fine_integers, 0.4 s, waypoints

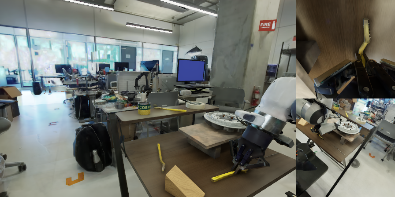R 522 56 16, 14 34 -93, -99 3 -14, 8. Camera 243 530 358, 89 -40 -20, -40 -91 2
52241,5640,1591,-19673,19756,1957,781

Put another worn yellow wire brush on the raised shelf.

53056,5619,13584,-19436,19952,1939,0
